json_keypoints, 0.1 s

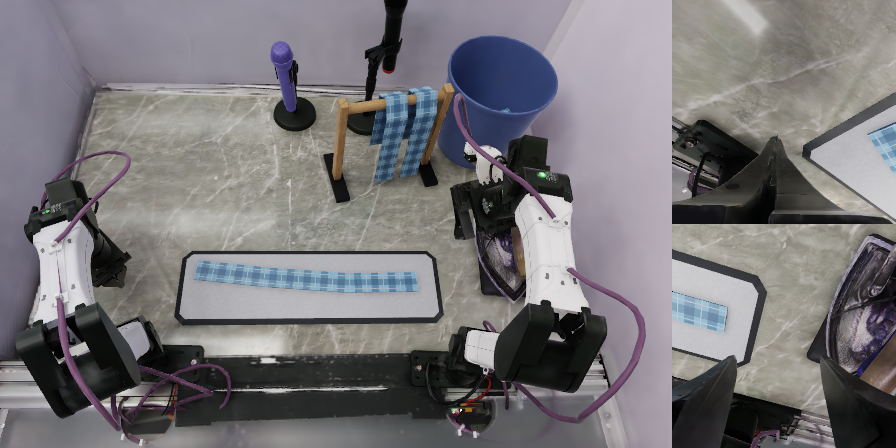R 246 -318 165, 39 19 -90, 33 -94 -5, 70. L 139 376 88, 11 15 -98, 75 -66 -1, 0. Camera -217 -6 980, 49 -4 -87, 1 -100 6
{"right": {"points": [198.4, -340.7, 272.7, 230.8, -275.8, 167.0, 260.5, -360.4, 162.4]}, "left": {"points": [125.9, 359.0, 206.1, 146.6, 369.7, 88.0, 131.6, 383.0, 88.3]}}

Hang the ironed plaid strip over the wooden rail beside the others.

{"right": {"points": [193.5, -307.4, 264.0, 223.9, -232.6, 164.5, 265.0, -312.4, 157.8]}, "left": {"points": [111.2, 375.5, 210.9, 131.5, 381.6, 92.3, 117.6, 396.0, 92.4]}}
